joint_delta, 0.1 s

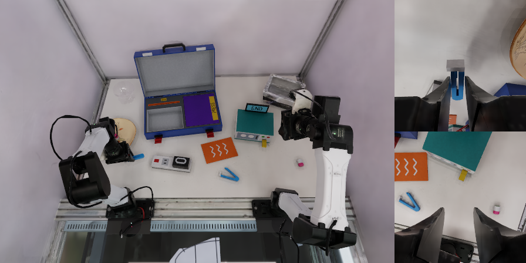R joints -9 57 78 -69 -16 -18, 219 -304 283, 68 18 -71, 25 -97 0, 37. L joints 14 83 50 -61 -1 -93, 212 326 55, -5 -1 -100, 95 29 -6, 16. Camera -179 -3 962, 50 3 -86, 0 -100 -3

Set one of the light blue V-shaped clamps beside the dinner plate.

R502494500500501499501 L542466449543501537484
